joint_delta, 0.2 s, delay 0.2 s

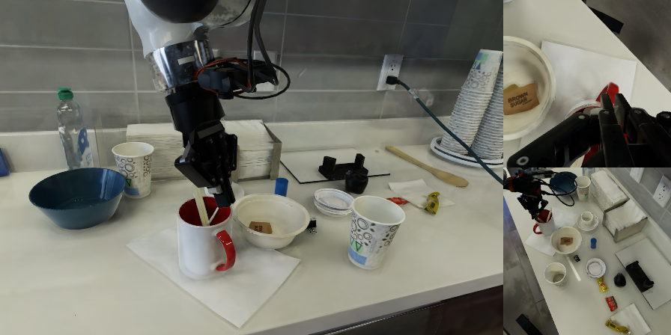R joints 9 34 19 -82 -8 93 6, 546 251 157, -37 -13 -92, -41 91 3, 10. Camera 219 495 407, 67 -60 -44, -64 -76 7

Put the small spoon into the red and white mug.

R503499495487485521509530
